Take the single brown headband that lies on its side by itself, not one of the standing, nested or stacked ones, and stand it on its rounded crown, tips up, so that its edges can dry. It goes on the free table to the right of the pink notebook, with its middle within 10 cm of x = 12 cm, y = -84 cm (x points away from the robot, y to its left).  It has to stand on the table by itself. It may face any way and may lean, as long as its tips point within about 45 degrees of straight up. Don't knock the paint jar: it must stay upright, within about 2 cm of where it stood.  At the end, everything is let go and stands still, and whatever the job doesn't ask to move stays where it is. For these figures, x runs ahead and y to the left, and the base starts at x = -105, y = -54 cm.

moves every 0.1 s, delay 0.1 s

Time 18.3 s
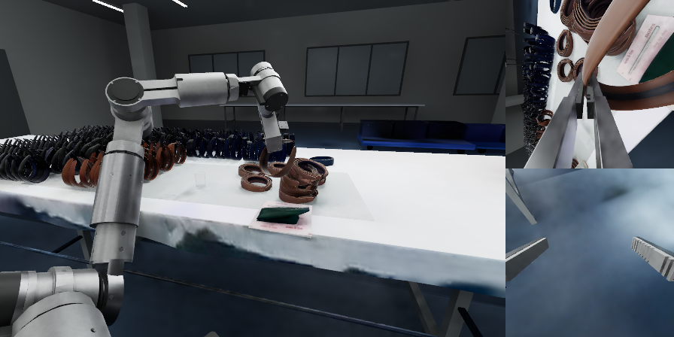C518 R673678267556566550569497427092e581638177 L518546451515568572519569430004e444503366 E547519

L561516486496487476497
L561520488496488477497
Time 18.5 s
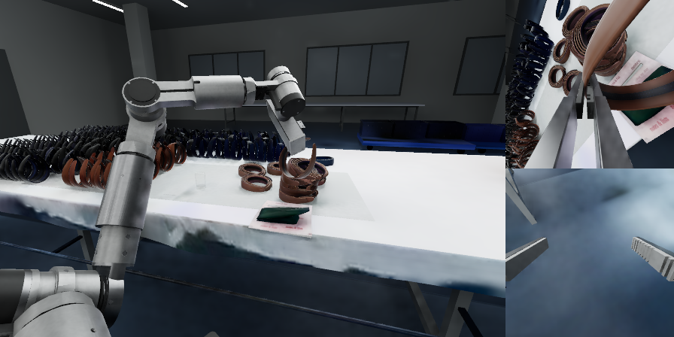C518 R673678267556566550569497427092e581638177 L531548448520567572540562432004e451504365 E547519

L559526490496488477497
L557529491495489478497
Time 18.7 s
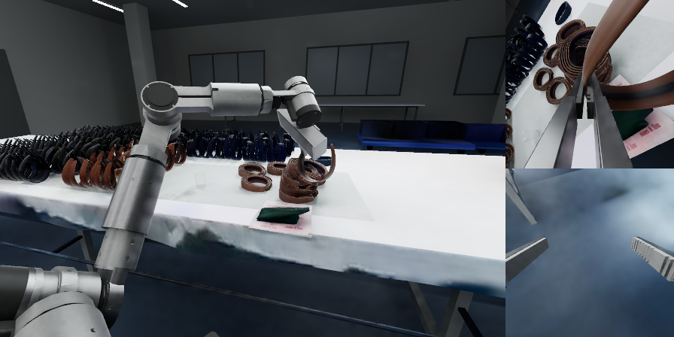C518 R673678267556566550569497427092e581638177 L544553446525565572557550435004e459506364 E547519

L556533493495490481497
L553535494496491483497
